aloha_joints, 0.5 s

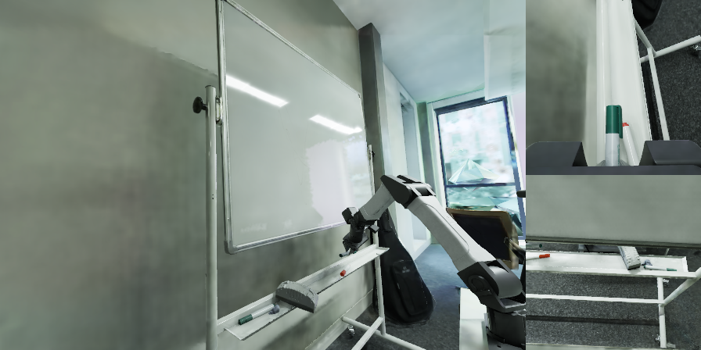R joints -34 131 94 -5 21 65, 479 -355 105, 37 -69 -63, -82 8 -57, 14. Camera 39 686 392, 69 -72 10, -72 -70 -3
[-0.596, 2.287, 1.641, -0.090, 0.375, 1.131, 0.18]

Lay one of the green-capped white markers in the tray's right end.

[-0.721, 2.496, 1.910, -0.101, 0.254, 1.039, 0.00]
